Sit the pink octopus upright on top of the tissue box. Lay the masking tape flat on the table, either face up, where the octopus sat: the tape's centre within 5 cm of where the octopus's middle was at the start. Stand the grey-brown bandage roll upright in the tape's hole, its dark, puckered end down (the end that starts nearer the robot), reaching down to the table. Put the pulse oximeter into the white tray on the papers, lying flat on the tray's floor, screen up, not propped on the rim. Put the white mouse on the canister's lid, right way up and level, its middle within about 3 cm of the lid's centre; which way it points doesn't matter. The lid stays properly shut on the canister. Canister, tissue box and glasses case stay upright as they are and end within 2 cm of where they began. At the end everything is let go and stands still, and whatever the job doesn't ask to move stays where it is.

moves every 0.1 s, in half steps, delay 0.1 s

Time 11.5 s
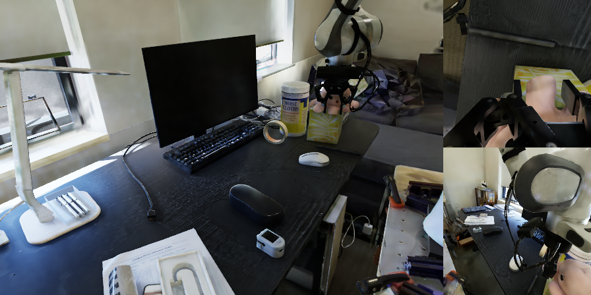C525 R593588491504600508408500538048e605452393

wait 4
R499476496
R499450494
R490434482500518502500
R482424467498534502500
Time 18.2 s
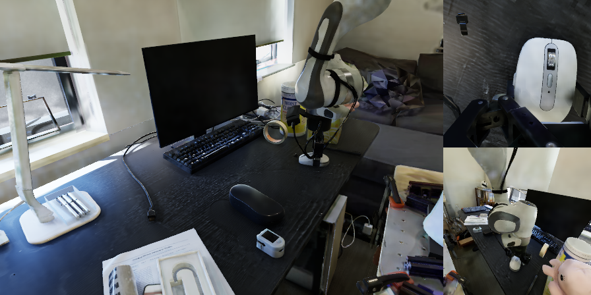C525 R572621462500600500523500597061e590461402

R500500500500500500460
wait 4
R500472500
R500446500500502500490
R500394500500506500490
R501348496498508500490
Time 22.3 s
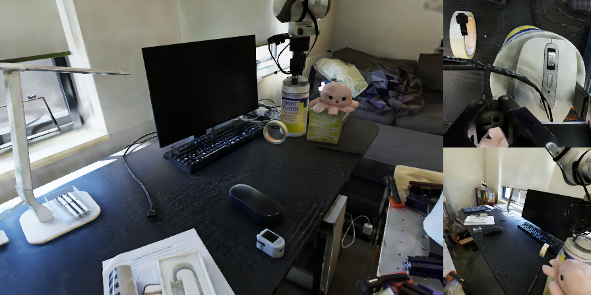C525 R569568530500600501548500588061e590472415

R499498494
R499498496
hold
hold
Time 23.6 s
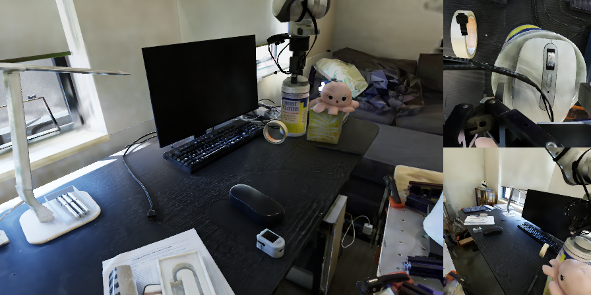C525 R568568530500600500548500588080e590472414

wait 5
R500476498
R500452498
R489434476501484490500
R478424457505468480500
R460448424508448469491
R446480395509434463491
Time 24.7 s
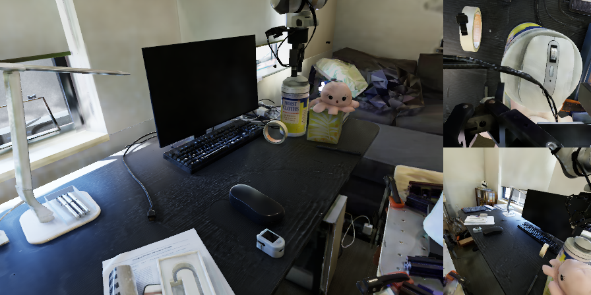C525 R566560527505600501541497591079e589469411

R443512377510426461487
R443530373511422461495
R449540374511420461491
R453544374511420463495
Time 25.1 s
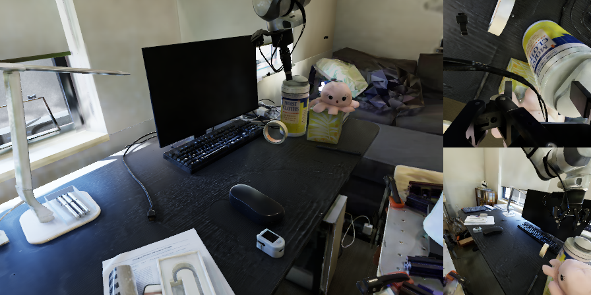C525 R555560511524597510506488599065e585461399

R454552380509418463491
R455562387509418463495
R459580403509418465491
R463598418509418465495
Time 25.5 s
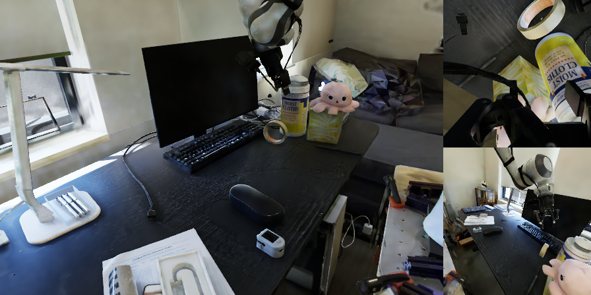C525 R548568494537589526466487593055e584457389

R477616446509420465491
R486630470509422465500
R496626497508430469493
R502618514506436471500
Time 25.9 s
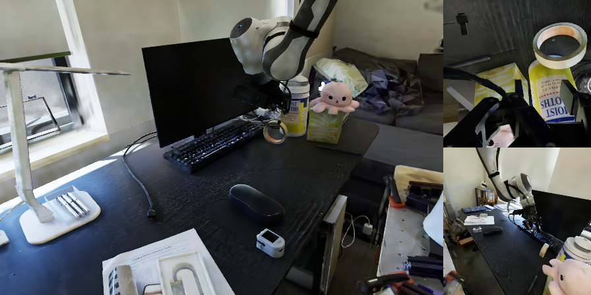C525 R545583485540579546431494572045e580457386

R503588525504456482500
R498564526501472490500
R491536521500484498500
R484518516500490500500
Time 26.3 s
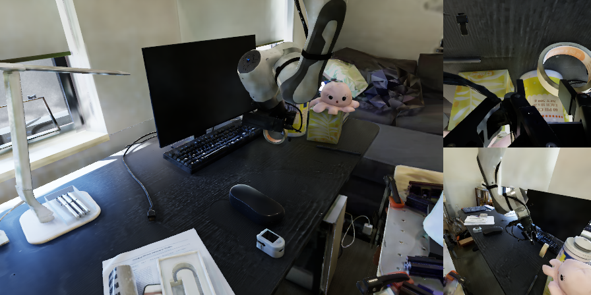C525 R548596487539574555418501557042e574462389

R480508513502490502500
R481508509502492502500
R481510507500492502500
R481510507500492502500
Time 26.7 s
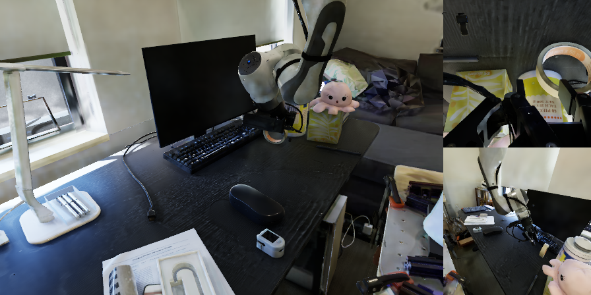C525 R548597488538574555417501556042e573463390

R485510506500494502500
R491508505
R495506503
hold
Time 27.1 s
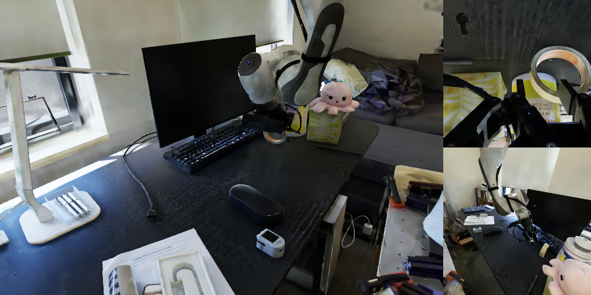C525 R546598489536574556416500554042e572464390

hold
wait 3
R509512511
R517524525500498500500
R525542538
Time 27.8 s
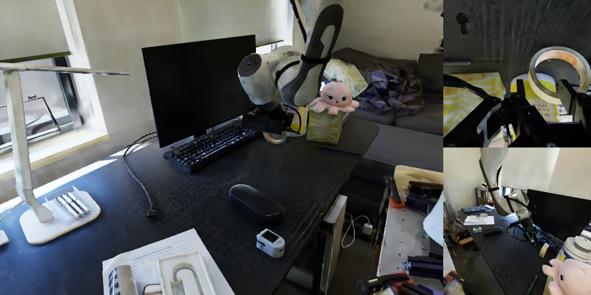C525 R546598489536574556416500554042e571465391

R530556547
R530562549
R528562548
R518552541
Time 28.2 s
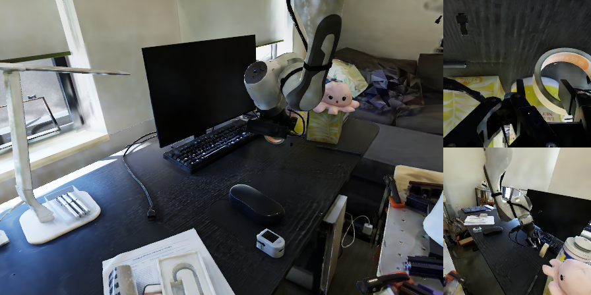C525 R551605495536574557415500553042e569469395

R513542534
R508532527
R505524523
R504516517
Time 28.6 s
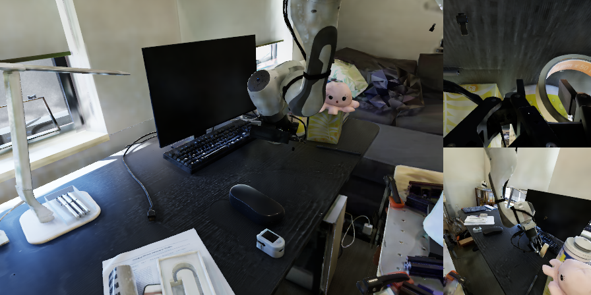C525 R553611499536574557415501553042e566474399

R502510512
R501506508
R501504504
R501504504
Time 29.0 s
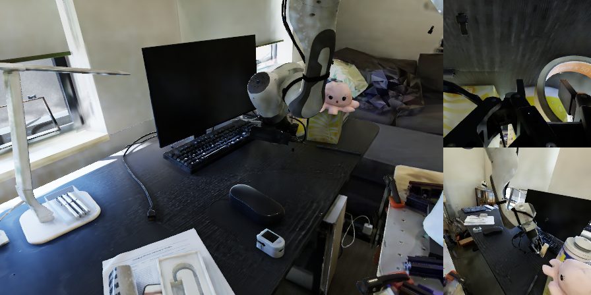C525 R553612500536574557415501553042e566475400

R502504502
R502504502
R500504500
R496504497
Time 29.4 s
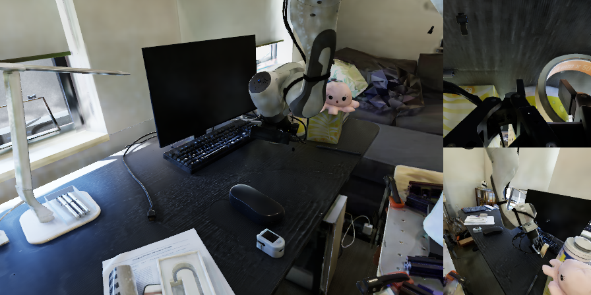C525 R554612501536574557415500553042e566476400

R496502497
hold
hold
hold
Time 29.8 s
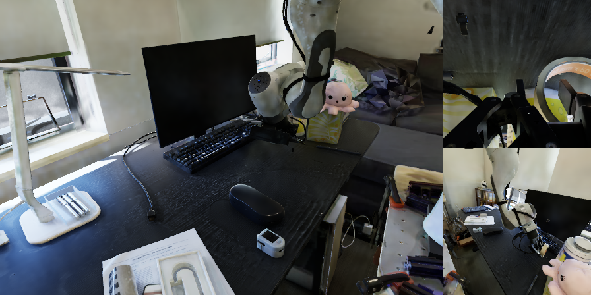C525 R553613501535574557415500553042e566476401

hold
R502498500500500500460
R502498500500498500460
R500498498500498500461
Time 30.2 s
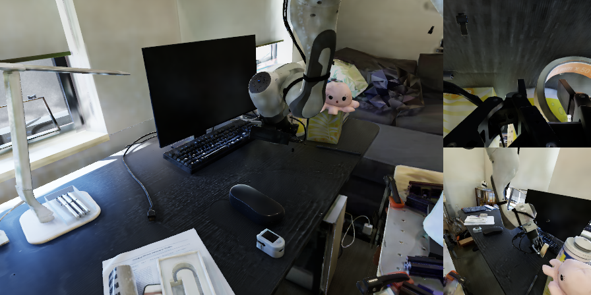C525 R553613501535574557415500553035e566476401

R500498498500500500470
R500498498500500500479
R500498498500500500486
R500498498500500500486
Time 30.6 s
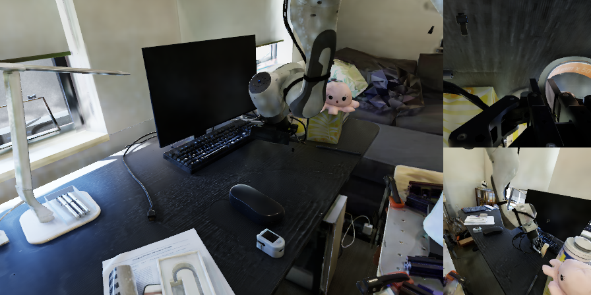C525 R553612501535574557415500553014e567475401

R500498498500500500486
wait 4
R499474492494500503490
R498450484487498506490
R491442446468498516490
R489440408450496525490
R487450377439492532490
R487458359435490533490
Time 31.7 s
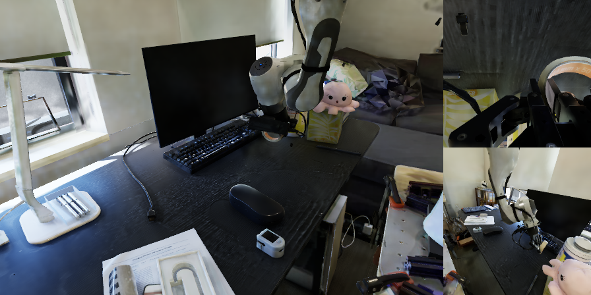C525 R550608495529584545415501553014e574469400

R489470351433490533490
R489480349433488533490
R490488343431488533490
R488494339431488535490
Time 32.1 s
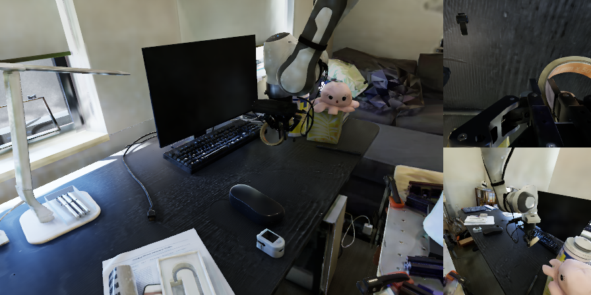C525 R547604476511598515413502550014e588460398

R485496332426488536490
R481498330424488538490
R477500329421488542490
R473504331421490543490
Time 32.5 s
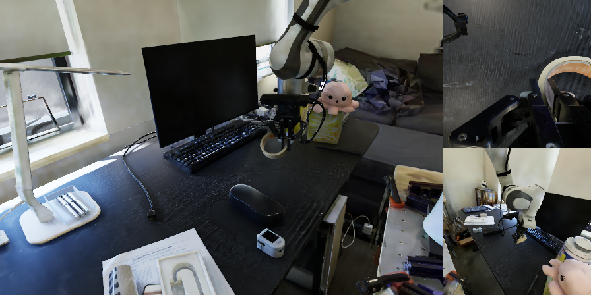C525 R544604453493597478411504545014e596457398

R470518336421490543490
R465532344421490543490
R467552386436494538490
R469562431451496530490
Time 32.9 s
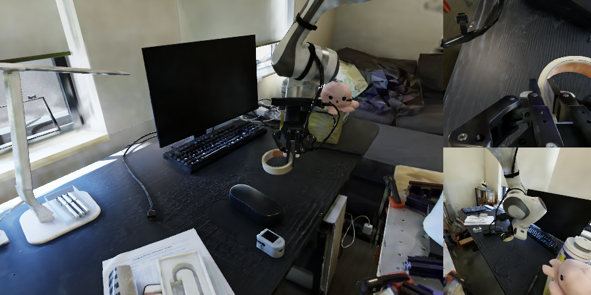C525 R543607429479580444408503539014e599460404

R472554470469500520490
R473540488480500515490
R474526496486502510490
R480518497491502509490
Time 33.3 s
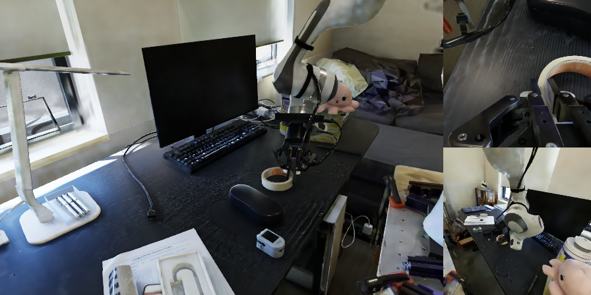C525 R541616423474570434407502538014e600469415

R484508498493502507490
R486502496493502507490
R488500498495502505490
R488498498495502505490
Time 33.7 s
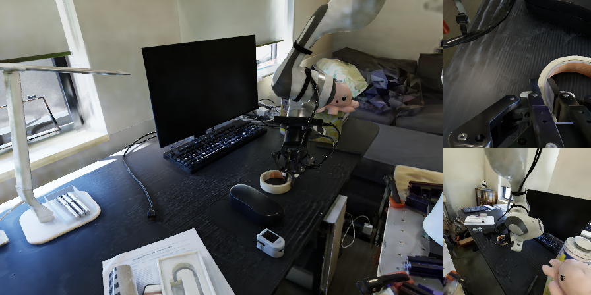C525 R540617423474569433407501538014e600471417

R488498496495502505490
R488498496495502505490
R491498495495500505490
R495500495
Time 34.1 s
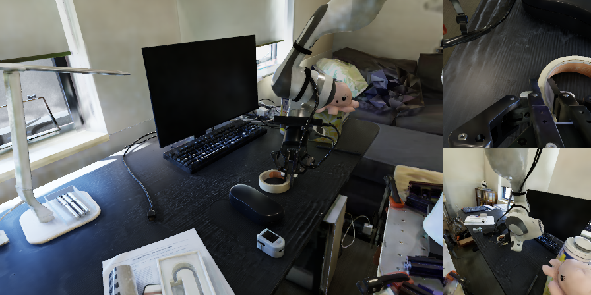C525 R539617423472569433408500538013e600471417

hold
hold
hold
hold
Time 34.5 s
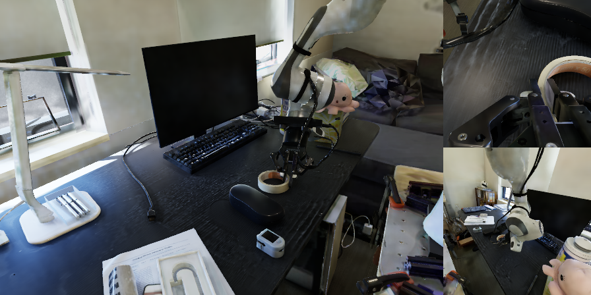C525 R539617423471567431408499538013e599472418

hold
hold
hold
R500498500500500498520
R500498500500500498520
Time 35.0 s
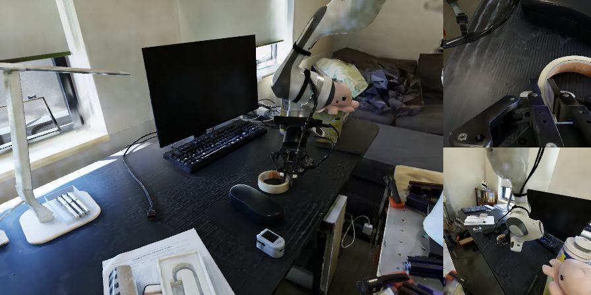C525 R539617423471567431408499538013e599472418

R500498500500500498520
R502498500500502498513
hold
hold
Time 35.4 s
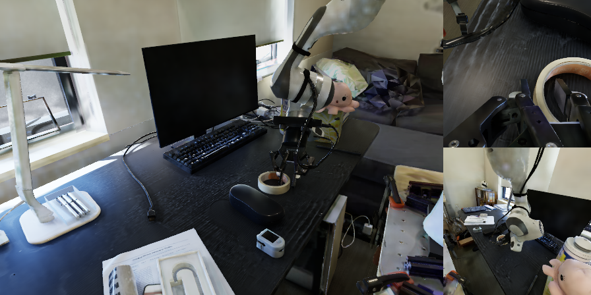C525 R539617423472567431407499538034e599472418

hold
hold
hold
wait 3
R505476507
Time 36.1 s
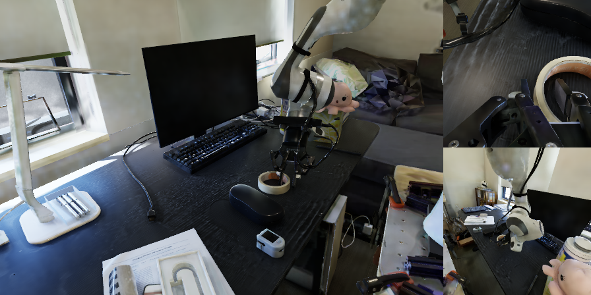C525 R539617423471567431408500539034e599472417

R508454515
R503428494514482502500
R494410471527466506500
R480414427541446508508
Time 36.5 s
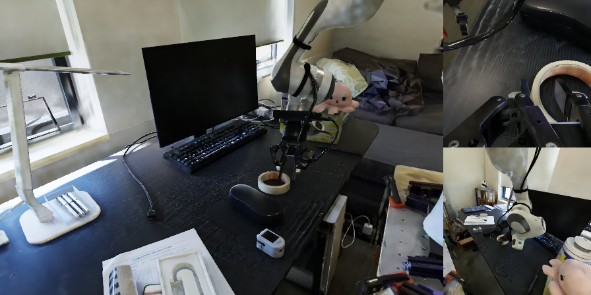C525 R538612424472568432407499537034e599468413

R471426387551434507508
R468446366559428508511
R473460361563424509505
R479470364565424511508
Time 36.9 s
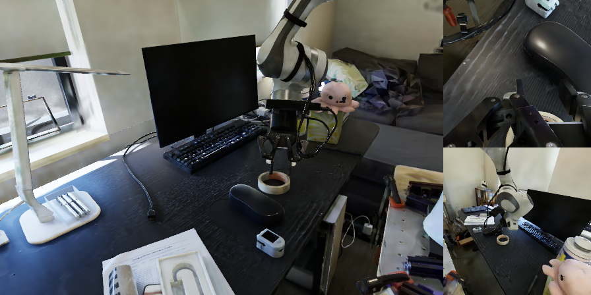C525 R530601409487580442401490508045e595456395

R480474372565426511500
R477478378565426513508
R472480381563426513505
R469488389561428513508
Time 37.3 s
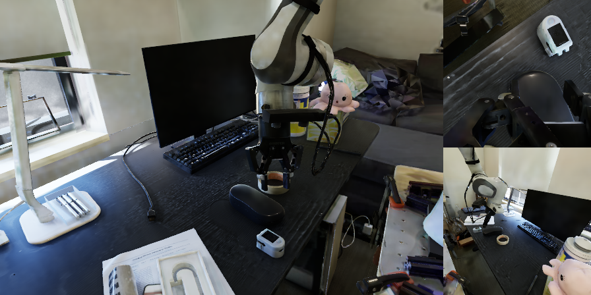C525 R524597386500594465406488469054e593448371

R466496394559432512500
R471514421549444511505
R476528444537454509500
R484538473521470507500
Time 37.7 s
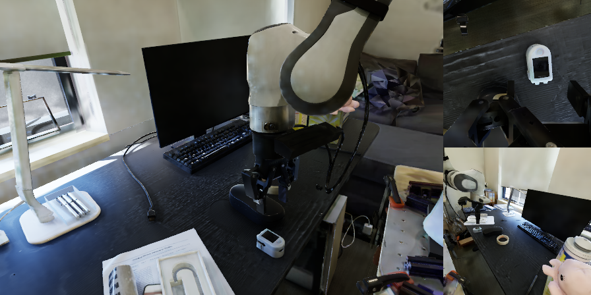C525 R520597370503600493421498438061e595446357

R484542488507482507500
R481534489497490506500
R481524491493494505500
R481514493493496505500
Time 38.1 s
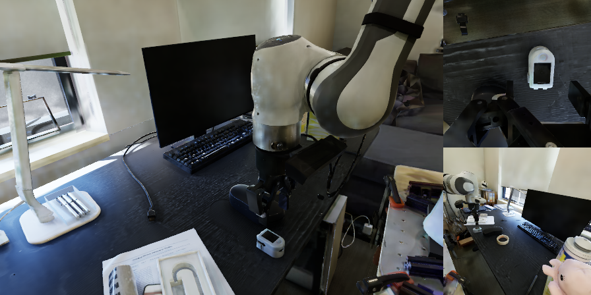C525 R520601368502600502427503432062e593447359

R478508495495496505500
R478504495497496506500
R478504497497496506500
R482504496495496503500
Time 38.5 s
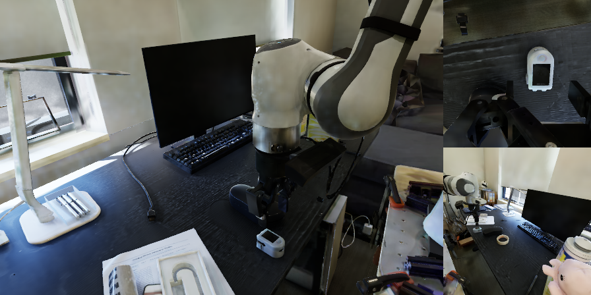C525 R520602368501600502427502431062e592447362

R486504496
R490502497
R495502495
hold
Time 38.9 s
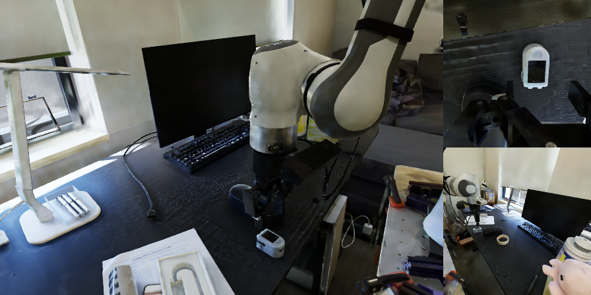C525 R518602368500600500427500431062e591448364

hold
hold
R504498503
R503498505
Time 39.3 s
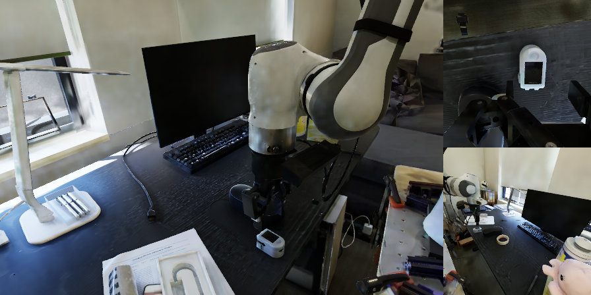C525 R517602367500600499428499431062e590448365

R503498505
R503498505
R504498503
R504498503
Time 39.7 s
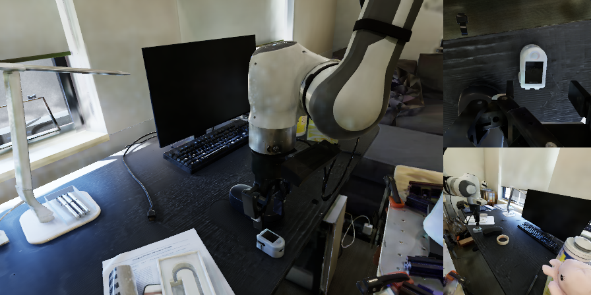C525 R517602367500600499428499430062e590448365

R504498503
R504498503
R504498503
R504498501
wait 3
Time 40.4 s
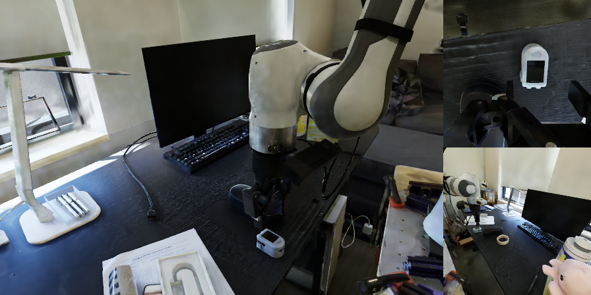C525 R518602367500600500428500430062e590448364

hold
hold
hold
R505520497
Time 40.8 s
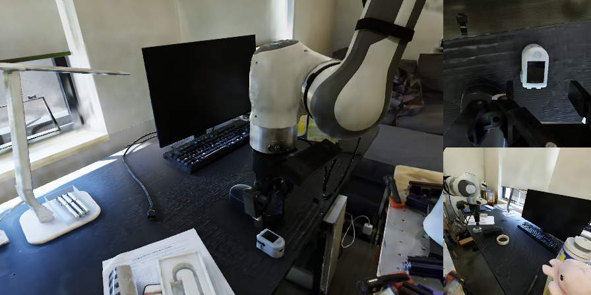C525 R518602367500600500428500430062e590448364

R509542493
R509566493
R504586486
R501586482492504499500
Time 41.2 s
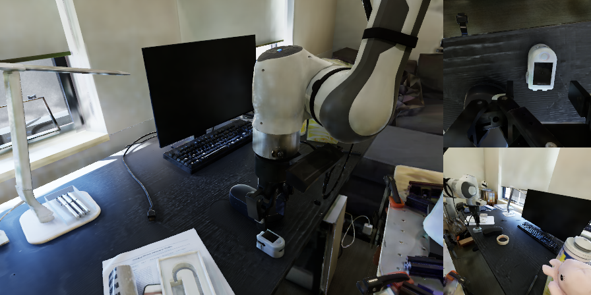C525 R519605369499600503430502429062e588449367

R494578483492506499500
R490564486494504499500
R488552488496504499500
R487538490
